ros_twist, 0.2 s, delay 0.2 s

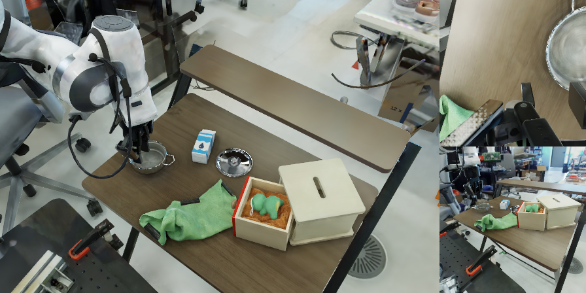R 511 204 103, -3 0 -100, 90 44 -3, 36. Camera 224 -341 805, 47 46 -76, 70 -72 0

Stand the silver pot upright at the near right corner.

twist: {linear: {x: -0.001, y: 0.013, z: -0.004}, angular: {x: 0.01, y: -0.02, z: 0.00}}
gripper: {position: 0.036}
